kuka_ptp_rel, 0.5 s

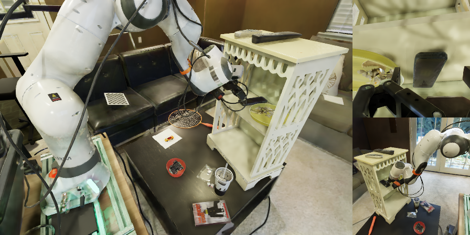R joints 16 41 -18 -100 -47 176 69, 786 30 447, 60 -18 -78, 29 96 0, 83. Camera 83 -487 912, 41 70 -59, 86 -52 -2

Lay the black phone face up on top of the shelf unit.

PTP_REL {A1 0.04, A2 -0.02, A3 -0.02, A4 -0.01, A5 -0.08, A6 0.00, A7 0.09}
